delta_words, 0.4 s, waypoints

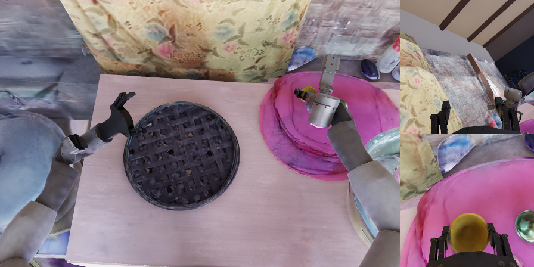R 369 859 562, 19 72 67, 96 1 -28, 59. L -148 623 362, 76 -63 14, 48 40 -78, 72. Camera 948, 0 90 43, 100 0 0

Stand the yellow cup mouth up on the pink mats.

R down 36 near 1 tipaway 0 close 6 L down 1 open 1
